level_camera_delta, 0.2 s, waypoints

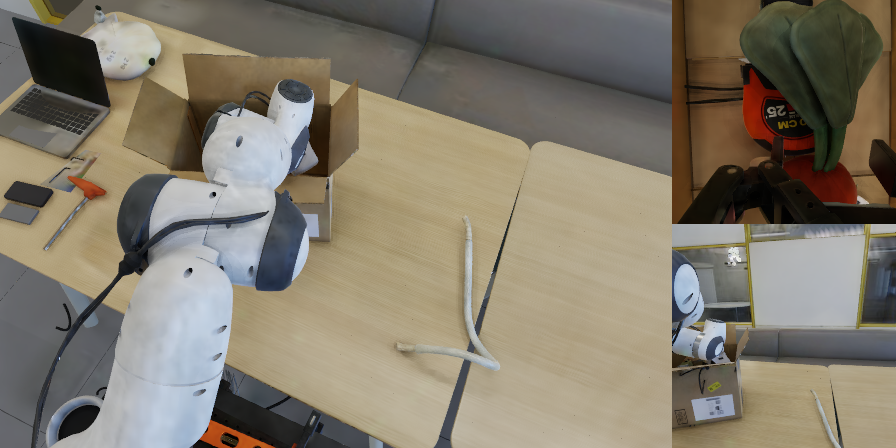R -158 964 729, -25 96 10, 10 -7 99, 62. Camera 1043, 0 85 53, 100 0 0

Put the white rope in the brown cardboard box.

R500471501500500500501
